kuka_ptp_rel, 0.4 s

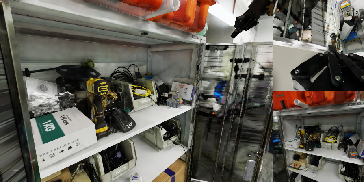R joints -10 -10 -22 -96 18 128 -30, 569 -326 740, 68 -11 -72, 18 98 2, 2. Camera 167 442 603, 86 -46 -21, -47 -88 1

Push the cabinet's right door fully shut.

PTP_REL {A1 -1.65, A2 6.26, A3 -3.55, A4 9.17, A5 1.98, A6 -5.27, A7 -0.16}
GRIP(1.5)
